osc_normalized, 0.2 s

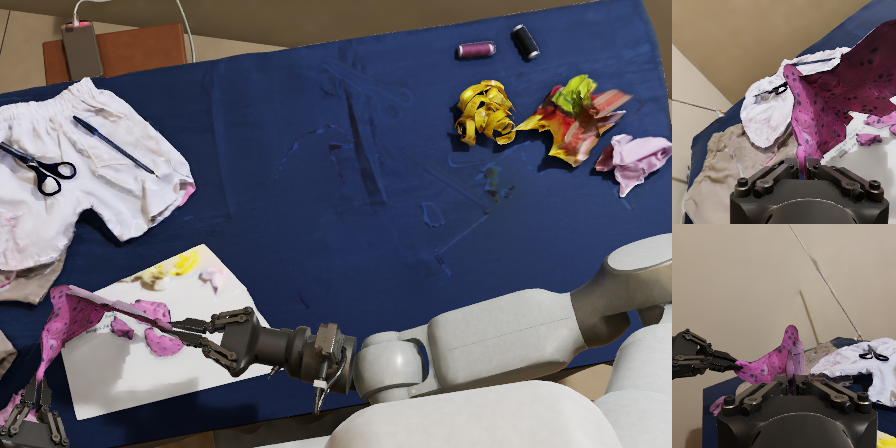R 249 229 145, 33 94 -11, 91 -35 -23, 9. L 213 413 127, 83 1 -55, -32 -81 -50, 9. Camera 125 21 1315, 19 -3 -98, -15 -99 0

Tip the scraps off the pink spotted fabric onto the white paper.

[-0.023, 0.014, 0.006, 0.013, -0.007, 0.018, 1.00, -0.013, -0.020, 0.008, 0.004, 0.001, 0.037, 1.00]
